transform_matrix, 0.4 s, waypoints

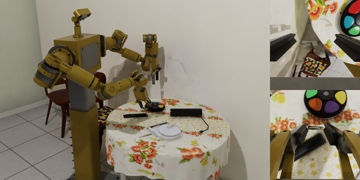R 370 165 57, 1 56 -83, 100 -4 -1, 41. L 356 487 143, 3 2 -100, -1 -100 -2, 91. Camera 929 -1620 875, -32 88 -34, 94 34 0
right matrix: 0.042 0.999 0.012 0.370 0.826 -0.042 0.562 0.165 0.562 -0.013 -0.827 0.057; gripper: 0.041
left matrix: 0.999 -0.014 0.032 0.356 -0.015 -1.000 0.018 0.487 0.031 -0.018 -0.999 0.143; gripper: 0.091

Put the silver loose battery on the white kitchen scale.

right matrix: 0.306 0.929 0.209 0.436 0.763 -0.370 0.530 0.109 0.570 -0.003 -0.822 0.089; gripper: 0.035
left matrix: 0.999 -0.015 0.032 0.356 -0.016 -1.000 0.017 0.487 0.032 -0.018 -0.999 0.143
